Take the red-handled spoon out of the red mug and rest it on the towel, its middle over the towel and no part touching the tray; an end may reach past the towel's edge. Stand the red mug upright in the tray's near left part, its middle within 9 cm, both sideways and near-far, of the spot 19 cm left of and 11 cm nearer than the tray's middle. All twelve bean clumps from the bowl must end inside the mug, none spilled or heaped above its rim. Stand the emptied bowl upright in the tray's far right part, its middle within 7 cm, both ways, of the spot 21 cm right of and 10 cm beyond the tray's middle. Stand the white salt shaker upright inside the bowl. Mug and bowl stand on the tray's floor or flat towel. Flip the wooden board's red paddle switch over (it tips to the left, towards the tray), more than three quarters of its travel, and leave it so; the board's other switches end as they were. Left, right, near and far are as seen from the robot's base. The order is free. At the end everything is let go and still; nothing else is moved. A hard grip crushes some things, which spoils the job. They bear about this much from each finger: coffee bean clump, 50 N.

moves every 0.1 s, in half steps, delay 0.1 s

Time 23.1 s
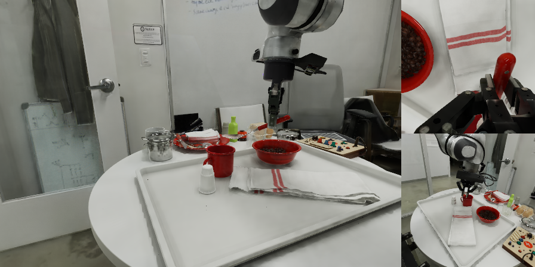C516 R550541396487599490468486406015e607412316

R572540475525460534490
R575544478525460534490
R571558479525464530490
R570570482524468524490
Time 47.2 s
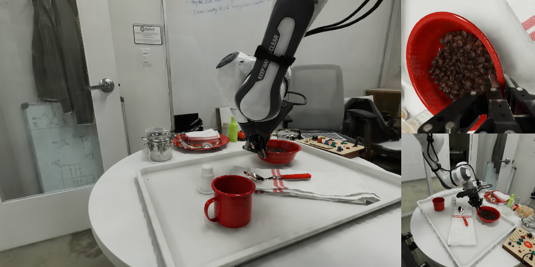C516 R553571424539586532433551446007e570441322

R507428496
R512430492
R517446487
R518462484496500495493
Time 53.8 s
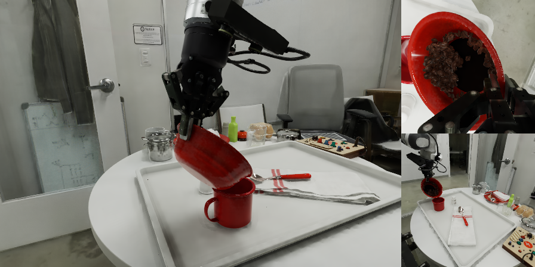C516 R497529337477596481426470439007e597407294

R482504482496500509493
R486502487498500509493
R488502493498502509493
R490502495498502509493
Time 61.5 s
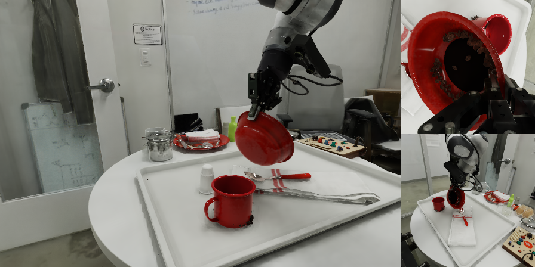C516 R535533381463587468432451445007e602411310

R528534559531498470493
R530540566534498465493
R523532556527498471493
R522534562529498471493
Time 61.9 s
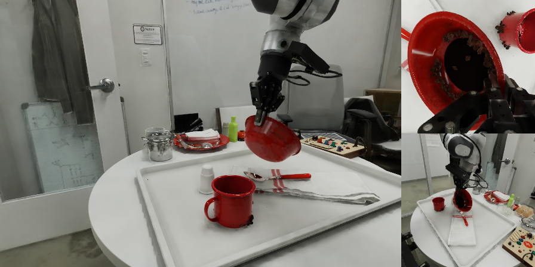C516 R539537387475594478426467441007e600412311

R529538571532496468493
R522530560528496473493
R523532564531496470493
R527534571534496467493
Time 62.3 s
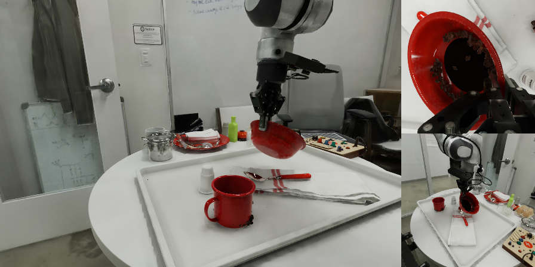C516 R544542395490599489423485438007e596414312

R519526559528496473493
R521530565531494472493
R523534572534494467493
R518526561528494475493
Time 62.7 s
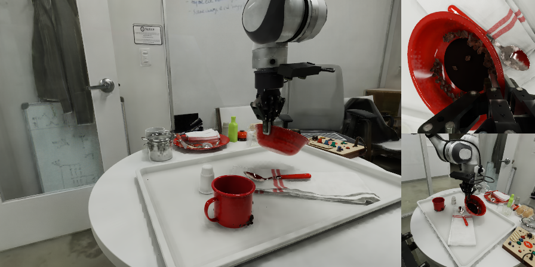C516 R550546403505600502422505438006e591417313

R517532566529494471493
R521534573532494468493
R514524563528492473493
R515532566529492473493
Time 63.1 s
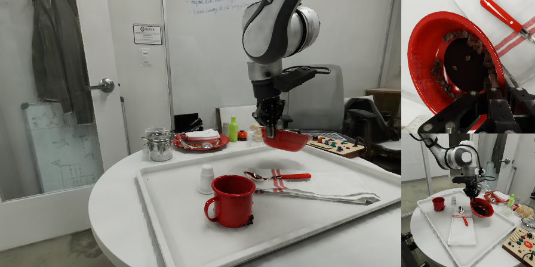C516 R555551411521597514424525440006e584421314

R519536572532492468493
R514528563528492473493
R509542558524492476493
R503550551522490481493
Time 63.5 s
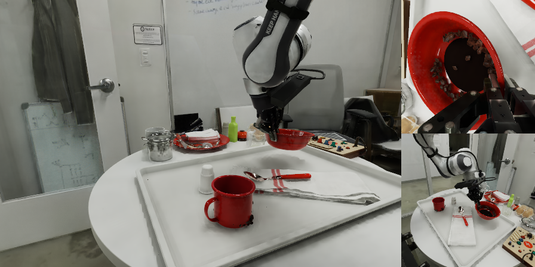C516 R560556418534591525429542444006e576428315

R503552547518490484493
R501540537515490487493
R496534528510492493493
R490528524509492495493
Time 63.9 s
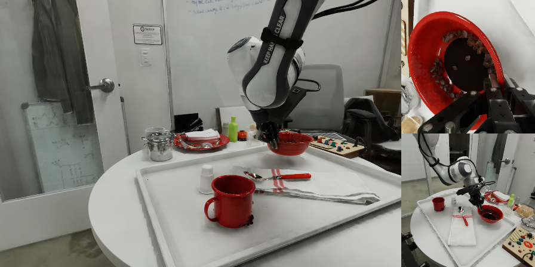C516 R562563423541586530433551447006e570435316

R489524518506490498493
R488522516506490498493
R489518514504492499493
R489518512504492501493
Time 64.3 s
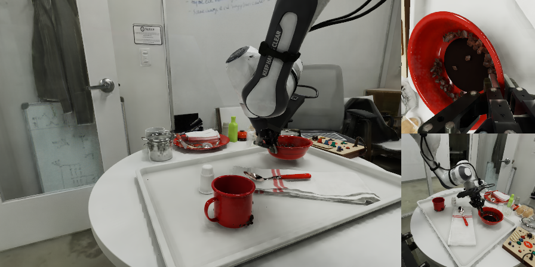C516 R562567424542585532434553447006e567439317

R487518512504492501493
R486518510502492501493
R486518510502492501493
R486514508502492501493
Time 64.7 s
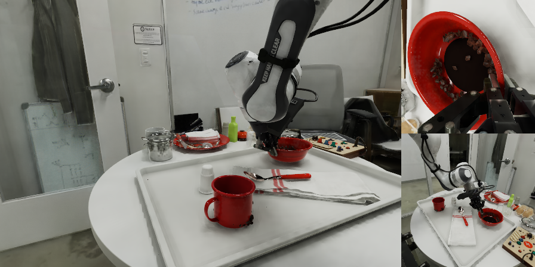C516 R563570424543584532434554447006e566441318

R486510508503492503493
R486506508501492504493
R485504506501492504493
R485502506501492504533
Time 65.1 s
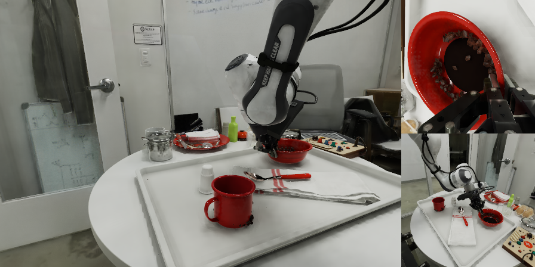C516 R563571425543584533434554447006e566442318

R485504506501492504533
R489504505501494502532
R494504502500494500523
R498506499498496501515
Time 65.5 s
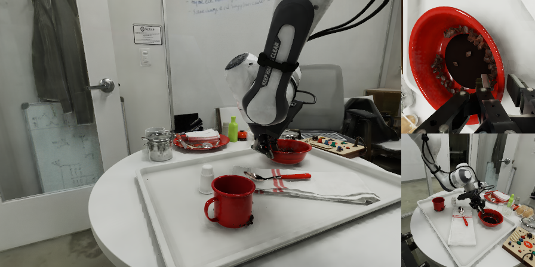C516 R561570426541584535435554447033e566442318

R499506498498496501506
R501504498
hold
hold
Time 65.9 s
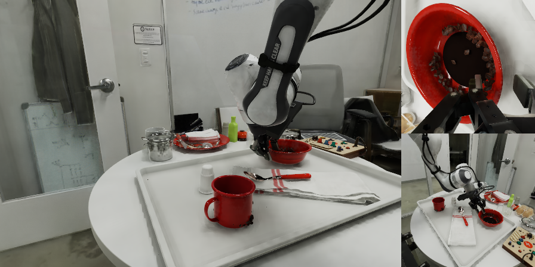C516 R561571426541584535435553446040e566442318

hold
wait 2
R490480488
R480460481
R450438458495502506530
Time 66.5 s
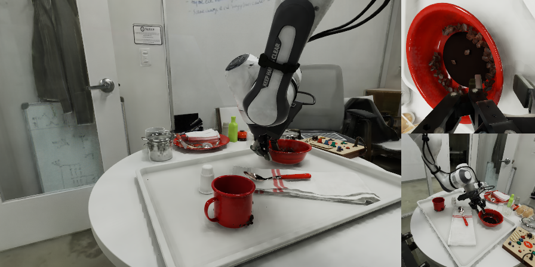C516 R560571426540585535436553445040e566442318

R425420435489504512530
R418422420484508517528
R418434412479510521519
R426450411477512521511
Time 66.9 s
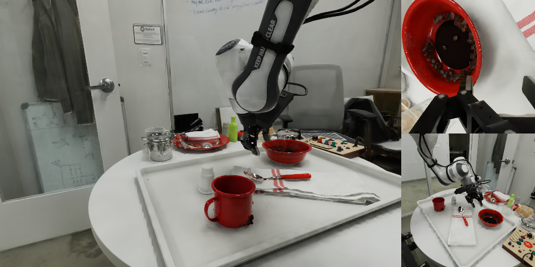C516 R549563421535587533433549444063e568436315

R454468430482510516500
R457476431480508516500
R453478431478508519500
R442474423477508521500
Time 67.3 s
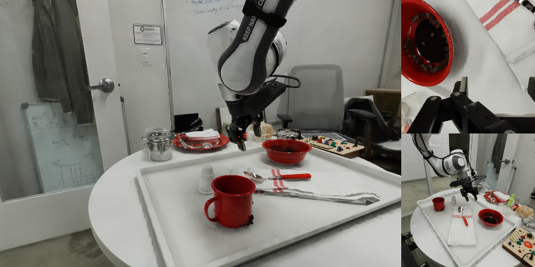C516 R539558413528592527428539443070e572431313

R456476436480508516500
R451474433480508516500
R446476430478508517500
R436478423477508519500
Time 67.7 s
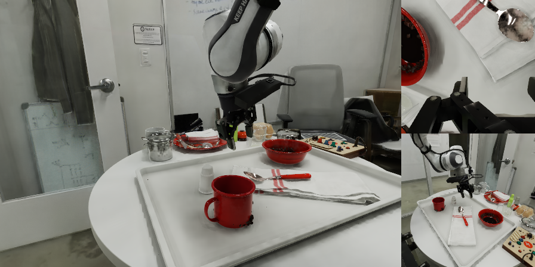C516 R530555406520596520424529442070e574428312

R450482437479506514500
R446484437481506514500
R442488438479506514500
R437490435480508516500
